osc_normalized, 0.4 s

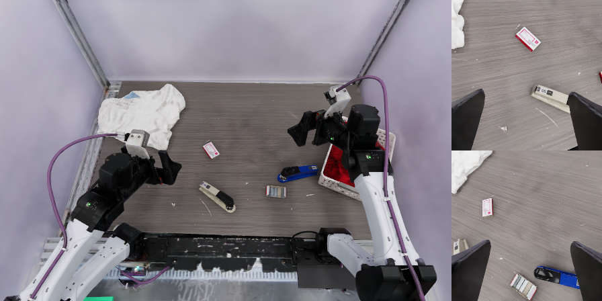R 306 -217 283, 79 49 -37, 44 -87 -23, 90. L 211 194 227, 83 -38 -40, -28 -92 29, 90. Camera -166 -1 948, 50 2 -86, 1 -100 -1

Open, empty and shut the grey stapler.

[-0.147, 0.207, -0.290, -0.085, -0.070, 0.363, -0.60, -0.030, -0.185, -0.150, -0.137, 0.479, 0.137, -1.00]
